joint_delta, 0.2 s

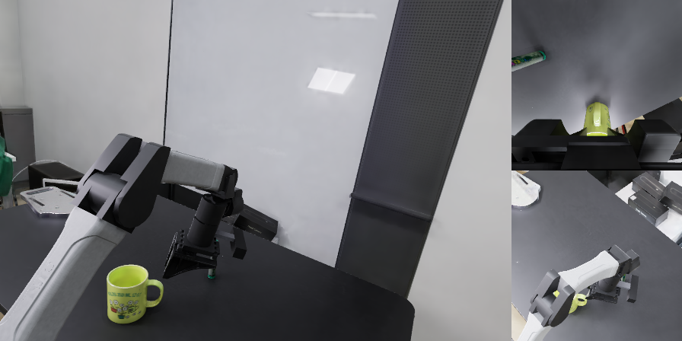R joints -1 130 112 -80 -12 50, 381 61 118, -14 21 -97, -79 -61 -2, 40. Camera -99 -365 559, 86 43 -28, 48 -87 14

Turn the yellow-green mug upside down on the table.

R496512500498484498501
